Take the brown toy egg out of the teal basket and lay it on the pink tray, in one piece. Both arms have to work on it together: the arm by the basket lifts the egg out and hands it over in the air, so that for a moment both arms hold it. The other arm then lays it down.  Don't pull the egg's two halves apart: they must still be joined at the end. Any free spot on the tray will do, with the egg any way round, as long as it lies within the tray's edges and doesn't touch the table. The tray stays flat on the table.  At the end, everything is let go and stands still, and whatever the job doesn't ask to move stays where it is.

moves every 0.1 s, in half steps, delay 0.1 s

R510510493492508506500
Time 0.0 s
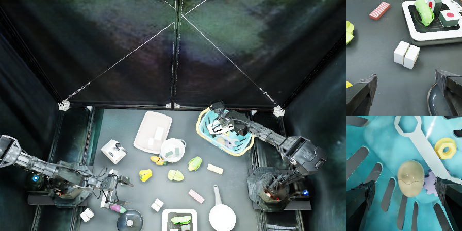C564 R563788366498600508595499531060 L464775293590541485486494401061

R516518487485516510500
R520518487486518512500
R515510494491512509500
R509506495493510508493
R509502495495510507493
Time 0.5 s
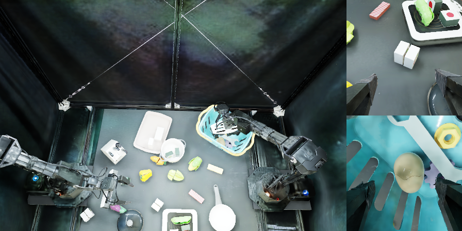C564 R566792363493600499597507522059 L464775293590541485486494401061

R509502495495510507500
R507502496496508509500
R507500496496508509500
R508500498496508509500
R508500498497508506500
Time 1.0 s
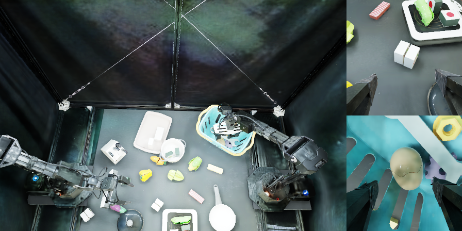C564 R568794361488599494598513514054 L464776293590541485486494401061

R504498498498504505500
R501494502
R499492503
R499492503
R500492504
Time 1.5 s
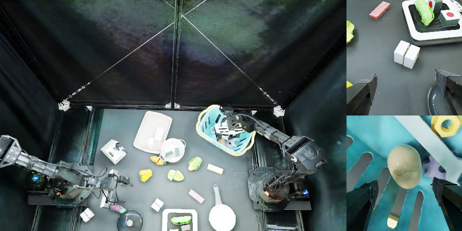C564 R568794361486599492598515511054 L464776293590541485486494401061

R499494503
R499494503
R499496503
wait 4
R498516501
R498528501
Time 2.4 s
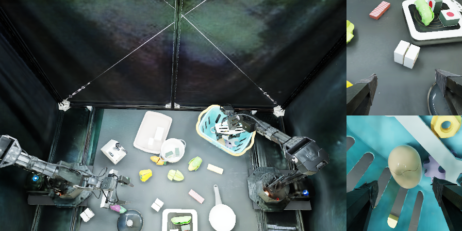C564 R568794361485599494598516512054 L464776293590541485486494401061

R497528499500502500500
R498530496
R497530495
R497530495
R497526495
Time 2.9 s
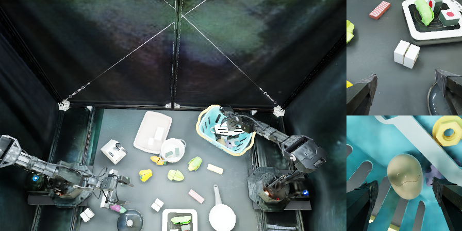C564 R568798362484599495598517511054 L464776293590542485486494401061

R498526492
R498524492
R498524492
R495524491
R497520490
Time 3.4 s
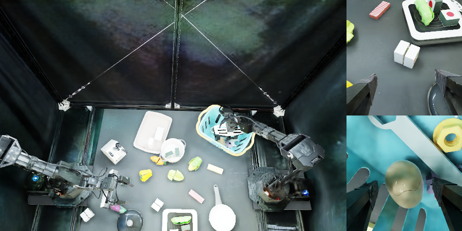C564 R568801362484599496598517510054 L464776293590542485486494401061

R497512490
R497510490
R497510490
R497510490
R497508490
R496506493499496498480
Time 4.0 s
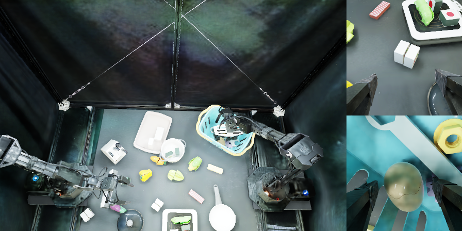C564 R567803362484599495598516510054 L464776293590542485486494401061

R497504495499498498480
R501502497500500500489
R501502497500500500493
R502502499500500500493
R501502497500498500493
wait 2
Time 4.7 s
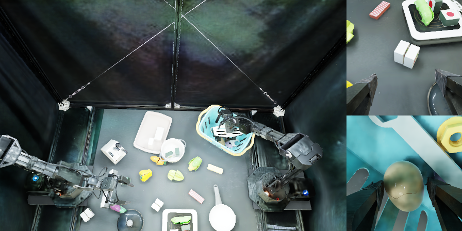C564 R567803361485599495598516511042 L464776293590542485486494401061

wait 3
R504482498
R504464500
R505434502504496498490
R502412508509494500490
R499422512510494502490
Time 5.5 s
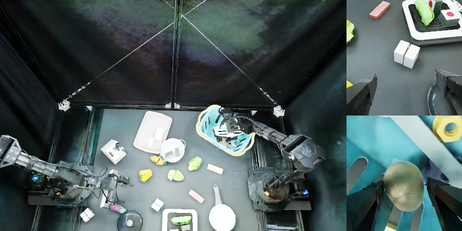C564 R568798360486599493598514513042 L464776293590542485486494401061

R494424510517484498490
R488418511523474497490
R480414508529466496490 L510494515496494497500
R480416508529464496490 L518486529495486494500
R476424510531462495490 L531476551490478489500
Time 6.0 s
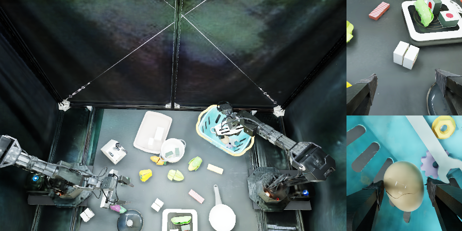C564 R567783360490599503595508531042 L464775294590541485487493401061

R473428509531464495490 L541470562486472487500
R468434508531464495490 L549464572485470485500
R465438507529464496490 L549462572484472486500
R475454509520476499490 L535470549490482489500
R475458509521476498490 L534472548490484489500
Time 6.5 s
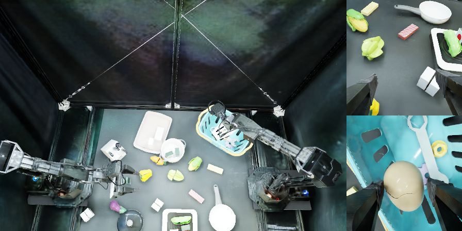C564 R562773360492598519582495557042 L472770307595532499505482402061

R471454509526472498490 L540468554487482489500
R471460506521478500490 L531474547491484491500
R467460506521478500490 L533472550491484491500
R463458508524474499490 L539468557486484491500
R469460505521478500490 L532472549491486491500
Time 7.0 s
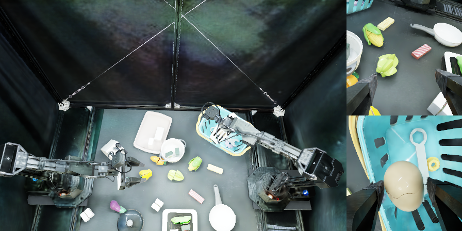C564 R558769361492595530569484570042 L479766316596527507515472405061

R464460505521476500490 L532470553491486491500
R462460509524472499490 L538466555485486490500
R466466504521478500490 L528472549489488492500
R462466504521478500490 L530472552489488492500
R458466506524472499490 L537468557486488491500
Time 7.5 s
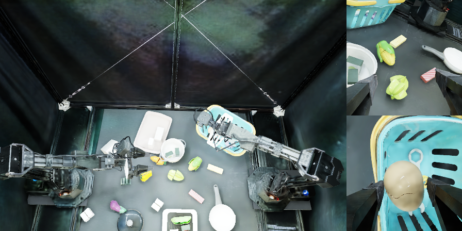C564 R552765360488591541554471579042 L485761327596524514522462410061

R465470507518478500490 L530472550492490493500
R462474504520478499490 L531470554492490493500
R455472505524474499490 L538464559486490491500
R462476504518480500490 L528472549490490494500
R456476503520476499490 L528472553490490494500
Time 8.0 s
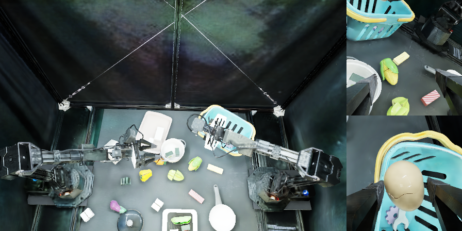C564 R545762360482585550536459584042 L492756337596521518527451417061

R451474505523472497490 L537468557485492492500
R461476503518478500490 L529470550489492492500
R455474501518478500490 L531472556490492494500
R450472504521474498490 L539468557487494493500
R454476504518478500490 L530472550490494494500
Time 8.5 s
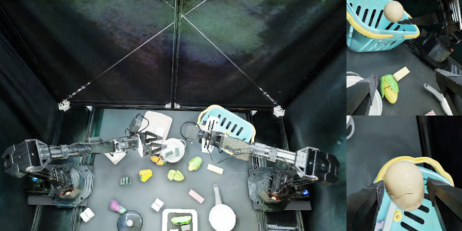C564 R537760360476579556518447583042 L499753346596520520528441425061

R454474502517480502490 L528474544493494495500
R450472504519480501490 L529474539492496493500
R449472502518480500490 L530476541492496493500
R462474502513486502490 L519478533497496495500
R470474502509490504490 L515480524498496496500
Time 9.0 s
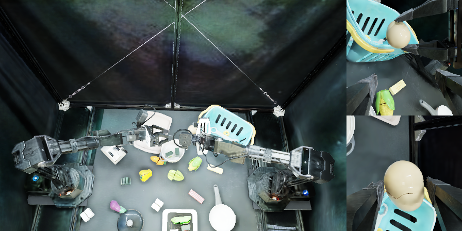C564 R528758360468573560502437578042 L505751353596519521528433431061

R471476504508492503490 L514480518498498496500
R470478502508492503490 L513482516497498495500
R471478501508494503490 L510482515
R477478503506494503490 L509484518
R477478503506494503490 L508480516500496496500
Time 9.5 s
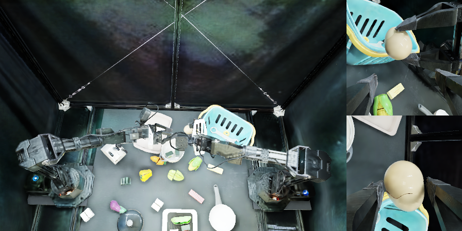C564 R524757359465571561496434575042 L508750355596519520528431433061

R478476505505496504490 L508480516499496494500
R479480502505496504490 L508480516
R483480502505496504490 L505482513
R488480502505498504490 L502482512
R490480503503500505490 L501480511
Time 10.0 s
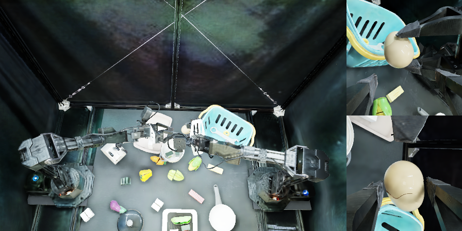C564 R521756359464570561493432573042 L510751356596519521528430434061

R491482505 L501480511
R491482505 L499482512
R493480504501502506490 L499482512
R495486503 L498484510
R496492502 L499488507
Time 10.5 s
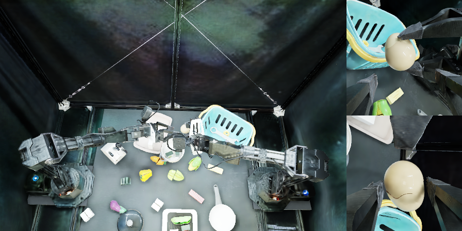C564 R520755360463569562494432573042 L510750357596518522528430434061

R498494501 L498490501
L498494501
L499492498
L498494501
L500494500
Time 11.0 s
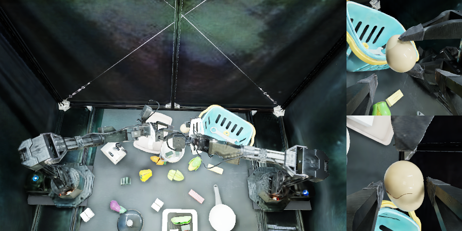C564 R520754360462569562495431573042 L510749357596517522528430434061

hold
hold
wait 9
L521510505
L537516510498500501500
L533520507
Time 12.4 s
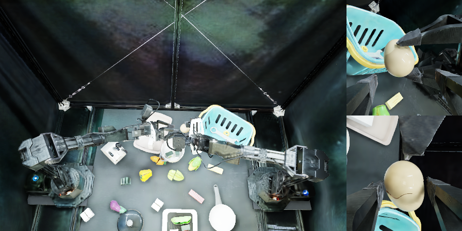C564 R520754360462569562495431573042 L511748359596516523527431433061

L534520505
L536520499
L536522499
L530520500
L521516500
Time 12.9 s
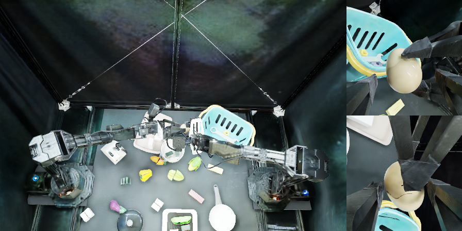C564 R520754360462569562495431573042 L518750361596516523528430434061

L517514498
L519514497
L520514496
L521512498
L519514497
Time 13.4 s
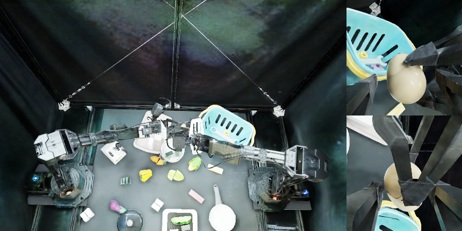C564 R520754360462569562495431573042 L522751362596517523528430434061

L513514495
L506512495
L503512494
L504510495
L503514494
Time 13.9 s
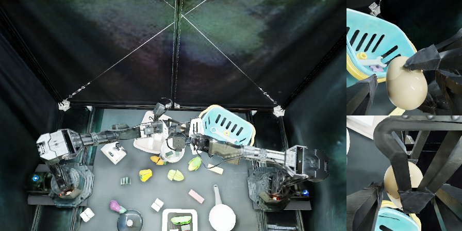C564 R520754360462569562495431573042 L523751362596517523528430434061

L503506494
L503504496498502501474
L501502497500502500474
L500502500500502500486
L500500500499500498495
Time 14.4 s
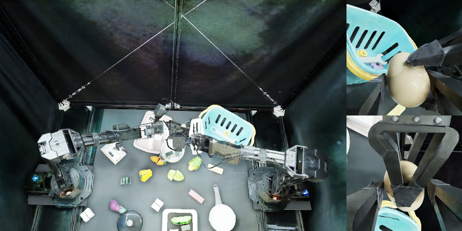C564 R520754360462569562495431573042 L523752361596518522528430434040

L500500500500500500495
L500500500500500500495
L500498500500500500505
hold
hold
hold
hold
R503504501
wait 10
R503500501500500500519
R499500498500498500519
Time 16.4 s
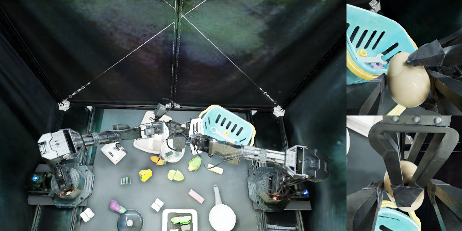C564 R520754360462569562495431573044 L523752361596518522528430434040

R501500502500500500513
hold
hold
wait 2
R515480481 L489510508504500503500
R525460462 L476520519507498505500
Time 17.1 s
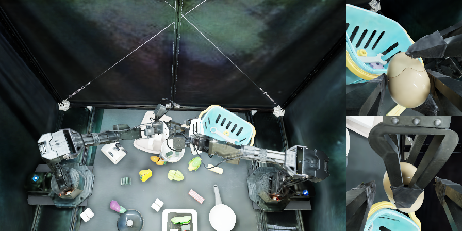C564 R520754360462569562495431573059 L524752361596518522528430434040

R518466466 L477522517505498506500
R517466459 L462534531510496511500
R524458456 L451544539518494518500
R524460456 L450540538518494518500
R517464459499496503500 L445544542519494519500
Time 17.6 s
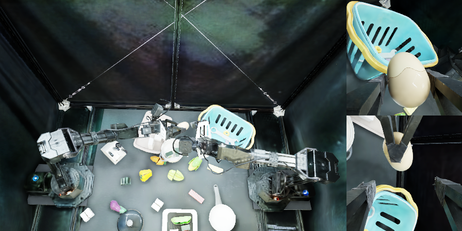C564 R526745352462568563495431572059 L519758365594522524533438429040

R515466465 L443552541520496521500
R514470470 L446548540517496520500
R505484479 L443548541520496521500
R498492492 L440552541521496523500
R493496495 L443548539517496520500
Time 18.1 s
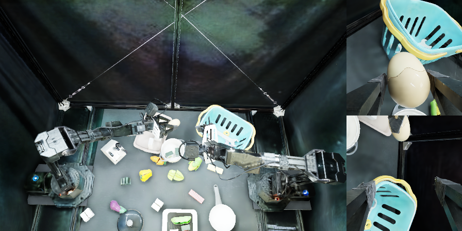C564 R530739346461568562495431572059 L509767372590531530541454421040

R494498497 L443550541517496520500
R492496497 L438556541519498524500
R492496497 L442554540517496523500
R494496497 L441560538515498524500
R494500497 L438568537516500526500
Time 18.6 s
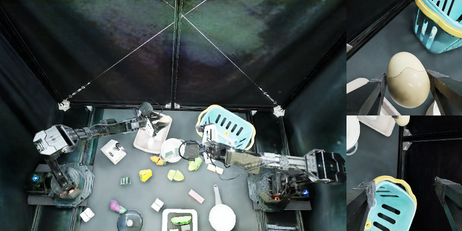C564 R529739346461568562495431572059 L499774381585537536547474416040

R497504499 L439568539513498525500
R497502499 L444568536510498524500
L451566528508500523500
L455564521504500520500
L457558518503500519500
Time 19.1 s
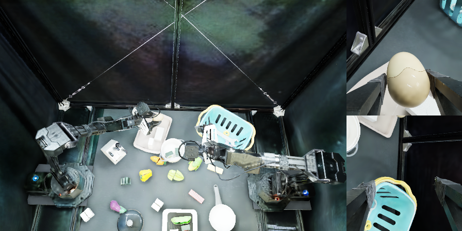C564 R529738346460568562495431572059 L490784388580545540548491413040

L464546514503498514500
L471544509500498513500
L476542506498498510500
L478540505498498510500
L478538505498498510500
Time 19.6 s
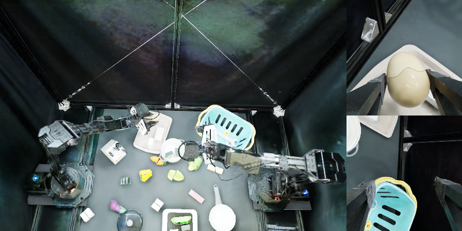C564 R529739346461568562495431572059 L487789390577549541548499412040

L477536503497498508500
L479536502497498508500
L478534505497498508500
L480532501497498508500
L481524503497498506500
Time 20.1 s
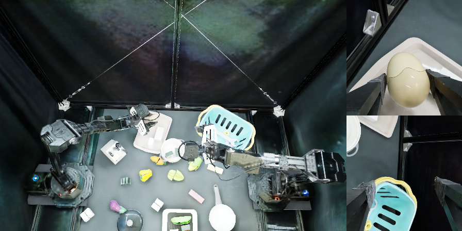C564 R529739346461568562495431572059 L485792391576551541547502412040

L482524500496498505500
L485522501496498505500
L485520501495496503500
L487520500495496503500
L488516499
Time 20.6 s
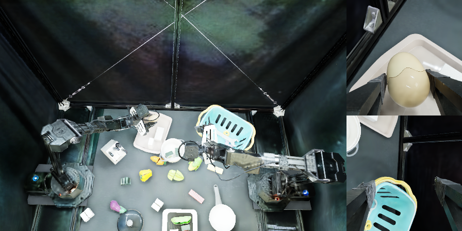C564 R529739346461568562495431572059 L485793391575552541547502412040

L492510497
L496506497
L497504499
hold
hold
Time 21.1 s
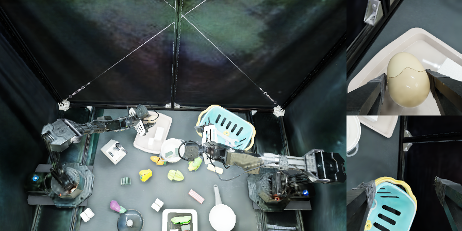C564 R529739346461568562495431572059 L483795391574553541548501412040

hold
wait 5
L498504501
L494512501
L494512501
L496510502
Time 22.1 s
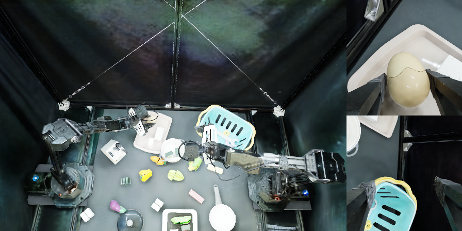C564 R529739346461568562495431572059 L483796391574554541548500413040

L497510504
L495514503
L496512500
L496508502
L496510502
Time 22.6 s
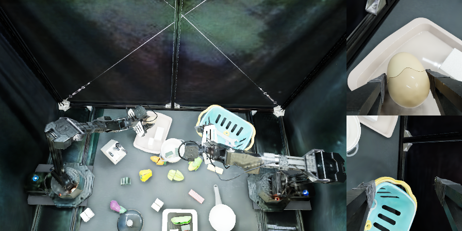C564 R529739346461568562495431572059 L481799392574554541549500413040

L497514499
L496514502
L498514501
L500514500
L500510500
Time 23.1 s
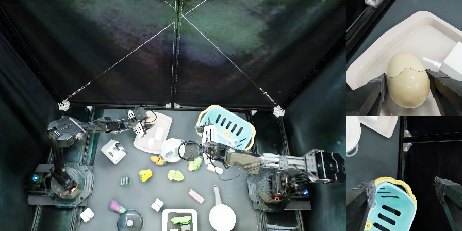C564 R529739346461568562495431572059 L481802392574554541549500413040

L500510500
L498512501
L500500500500500500500
L500500500
hold
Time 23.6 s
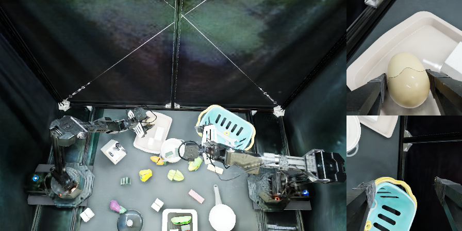C564 R529739346461568562495431572059 L481803392575552542549500413040

L499504498
L499500498500500500521
L499502498500500500521
L499502498500500500513
hold
hold
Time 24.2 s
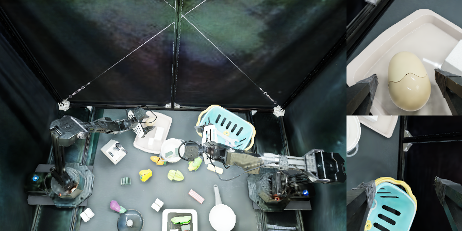C564 R529739346461568562495431572059 L481803392574553541549500413060

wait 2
L503478501504500498500
L502460499505500497500
L504426503508498494500
L507402501511498490500
L506404499509498491500
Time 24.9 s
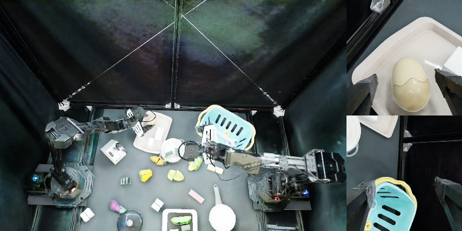C564 R529739346461568562495431572059 L480797393574551544550501414060

L505414497508498494500
L506444495506500495500
L508470494
L507484496
L506486495
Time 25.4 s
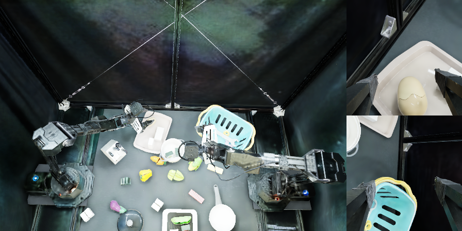C564 R529739346461568562495431572059 L480786393575547547552503415060

L508486494
L509484495
L505488497
L504492498
L502496499
hold
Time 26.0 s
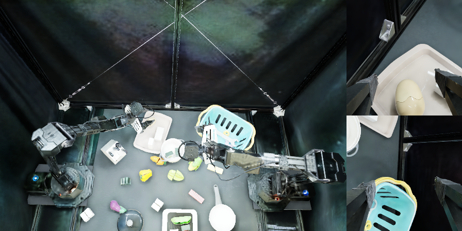C564 R529739346461568562495431572059 L481784392576546547551503414060

hold
hold
hold
hold
hold
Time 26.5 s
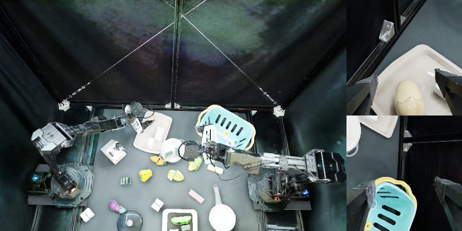C564 R529739346461568562495431572059 L481784392576546547551503414060

hold
hold
hold
hold
hold
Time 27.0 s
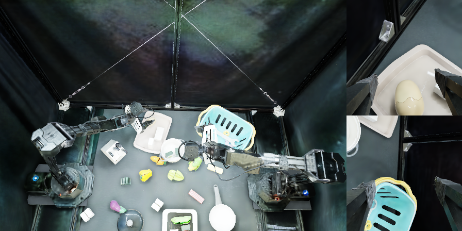C564 R529739346461568562495431572059 L481784392576546547551503414060

hold
hold
hold
hold
hold
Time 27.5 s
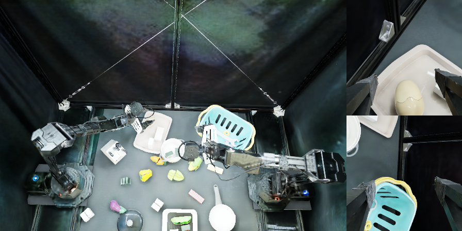C564 R529739346461568562495431572059 L481784392576546547551503414060

done
